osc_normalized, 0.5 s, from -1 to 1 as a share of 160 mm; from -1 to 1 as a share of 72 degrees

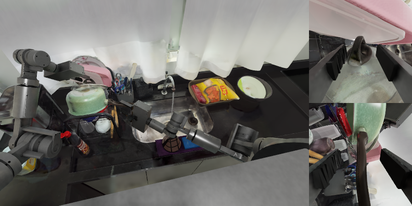R 574 59 242, 68 74 4, 16 -20 97, 60. L 756 250 322, 42 -41 -81, -26 -91 33, 46. Base. Head -11 52. Camera 61 -12 892, 61 -13 -78, -20 -98 0

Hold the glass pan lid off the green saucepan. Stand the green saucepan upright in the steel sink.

[0.162, 0.162, -0.002, 0.000, 0.000, 0.000, -0.25, 0.105, -0.085, -0.205, 0.005, 0.003, -0.006, 0.04, 0.000, 0.000, 0.000, 0.000, 0.000]
